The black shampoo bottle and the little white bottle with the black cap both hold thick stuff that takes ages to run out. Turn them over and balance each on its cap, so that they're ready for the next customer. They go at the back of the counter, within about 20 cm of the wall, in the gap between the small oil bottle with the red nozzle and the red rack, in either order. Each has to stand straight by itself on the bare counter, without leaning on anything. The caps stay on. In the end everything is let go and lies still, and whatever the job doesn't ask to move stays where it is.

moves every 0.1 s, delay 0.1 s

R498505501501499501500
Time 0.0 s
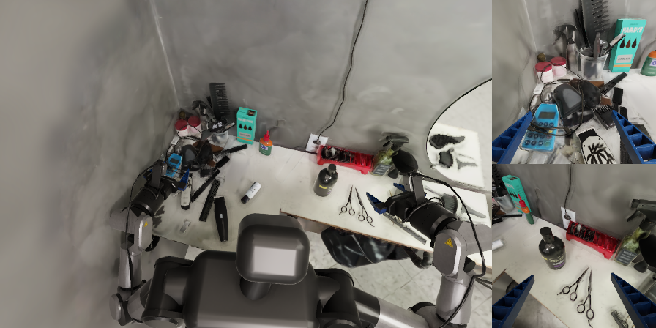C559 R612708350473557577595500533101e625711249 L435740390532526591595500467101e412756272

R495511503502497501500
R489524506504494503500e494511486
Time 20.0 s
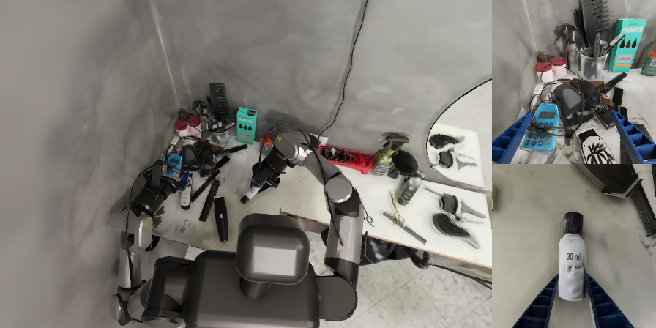C559 R513766378459589478423479560034e571693335 L435740390532526591595500467101e412756272

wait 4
R500497499
R500494499502500499490
R503487504508499493490
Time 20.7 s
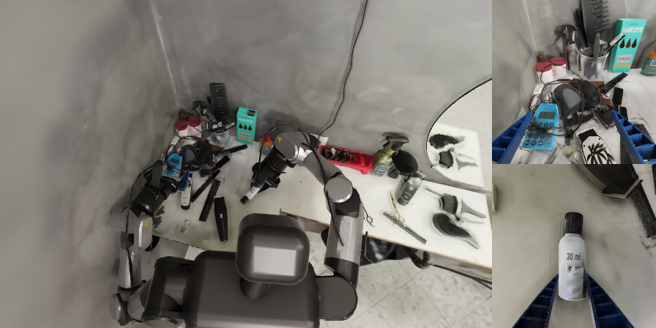C559 R513766378459589478423479560034e571692335 L435740390532526591595500467101e412756272

R506482508514498489490
R508476513521496485490
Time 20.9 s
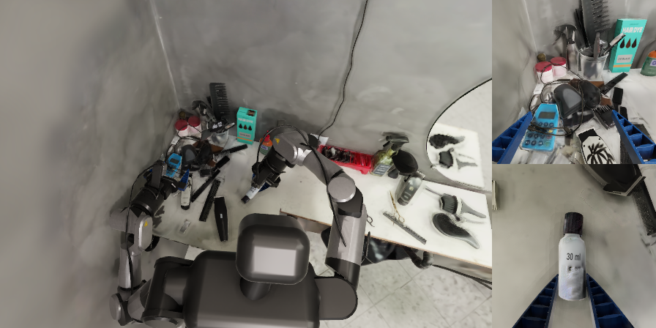C559 R514764379465592484421481559034e572688334 L435740390532526591595500467101e412756272

R512474517525496481490
R511471518527495481490
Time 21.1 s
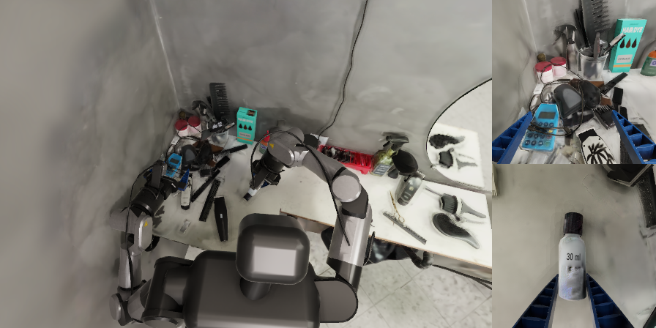C559 R516759382478597498418482554034e573680333 L435740390532526591595500467101e412756272

R511471519528493482490
R513473520528492483490
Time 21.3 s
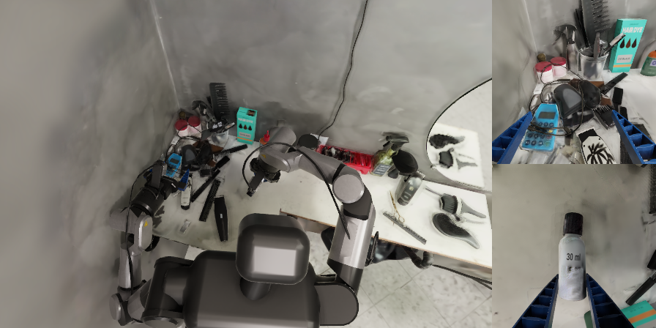C559 R519754386491598516414484548034e572672330 L435740390532526591595500467101e412756272

R513476520528492483490e502488494
R514480521528491484490e508500499
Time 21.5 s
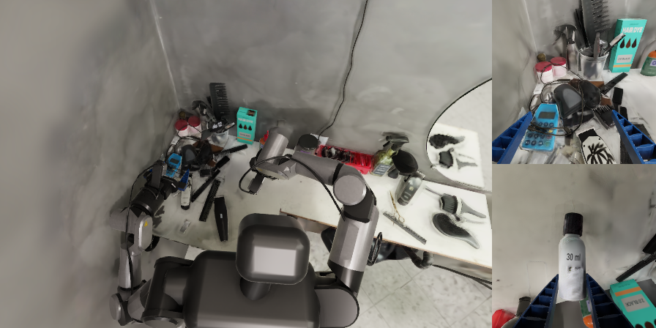C559 R522749391503593536410488541034e571667328 L435740390532526591595500467101e412756272

R509486519527490487490
R513492521527488488490
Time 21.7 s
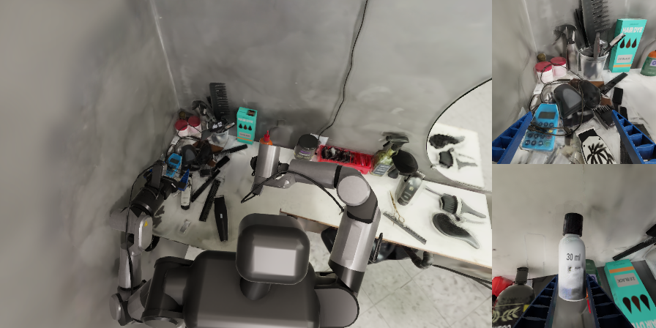C559 R525745396511583555406491533034e572666327 L435740390532526591595500467101e412756272

R516494524528486488490e518517504
R520500525525485490490e530531507
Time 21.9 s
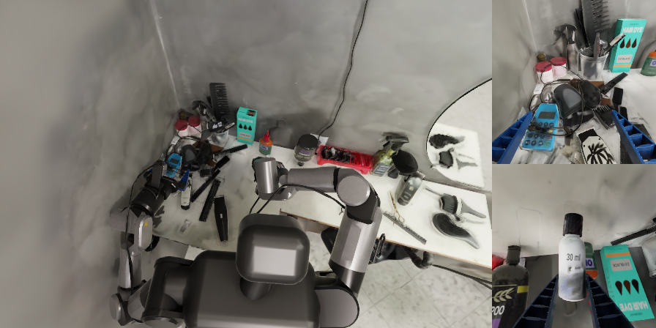C559 R527742401512568572403494522034e574667327 L435740390532526591595500467101e412756272

R520511524521485492490
R520516521514487494490
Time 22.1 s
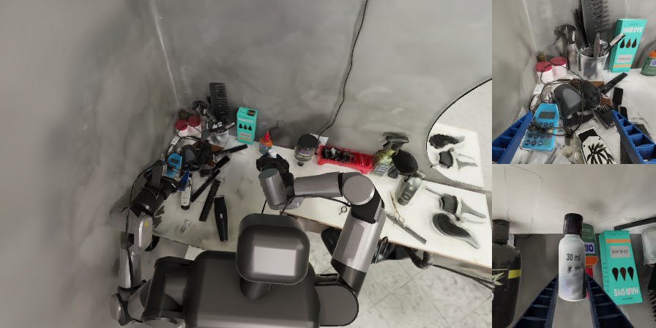C559 R530740407507552585400498509034e580673328 L435740390532526591595500467101e412756272

R517520517509490495490e530534500
R511514510505495497490e523532500
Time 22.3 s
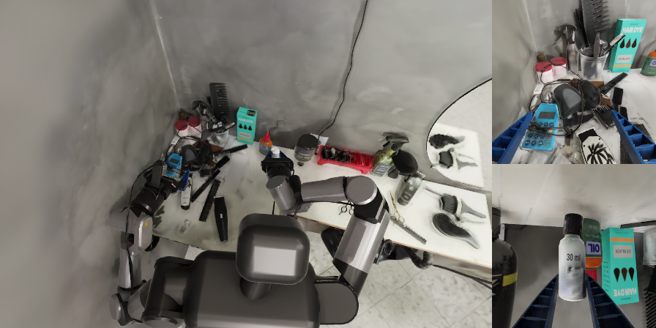C559 R533743411501543590400503500034e585678328 L435740390532526591595500467101e412756272

R508514503
R501504501
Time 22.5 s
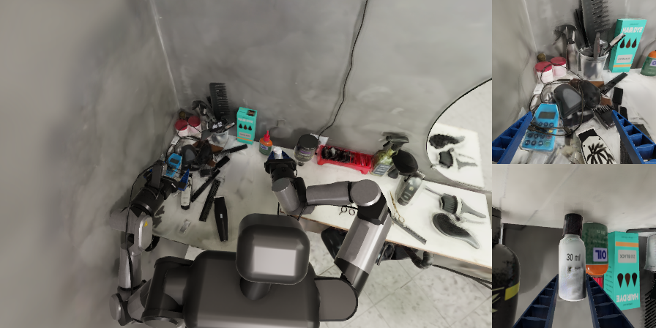C559 R536746412500542591400505497034e589684328 L435740390532526591595500467101e412756272

hold
Re504504499
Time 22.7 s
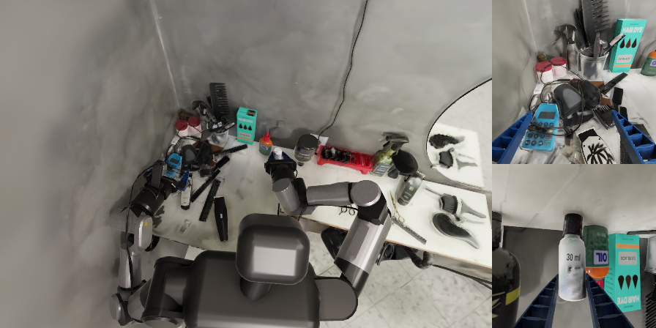C559 R536747412500542591400505497034e589685328 L435740390532526591595500467101e412756272

Re504504499
hold
